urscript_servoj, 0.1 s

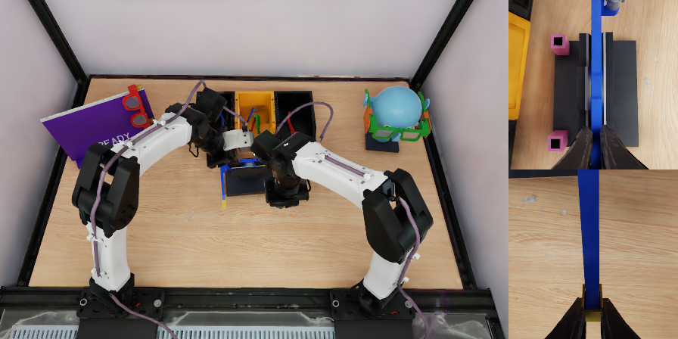R joints 42 102 76 -65 -1 36, 235 -91 93, -2 0 -100, 9 -100 0, 11. L joints -27 113 87 -46 26 52, 357 35 109, 6 -51 -86, -99 -11 0, 7. Camera -164 -6 964, 50 -1 -87, 0 -100 1
servoj([0.7310, 1.7845, 1.3266, -1.1377, -0.0206, 0.6341]) # right
rq_move(226) # right
servoj([-0.4690, 1.9716, 1.5218, -0.8015, 0.4453, 0.9031]) # left
rq_move(236) # left

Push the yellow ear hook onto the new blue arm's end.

servoj([0.7144, 1.7806, 1.3622, -1.0623, 0.0267, 0.6138]) # right
rq_move(255) # right
servoj([-0.4696, 2.0040, 1.5025, -0.8522, 0.4142, 0.9077]) # left
rq_move(251) # left
